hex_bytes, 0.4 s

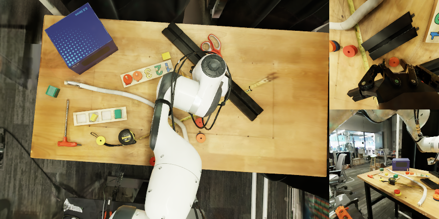R 131 1011 156, -1 100 -2, -31 2 95, 54. Camera 1023, 0 100 7, 100 0 0

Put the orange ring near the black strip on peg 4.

8038007E97F58118105B0
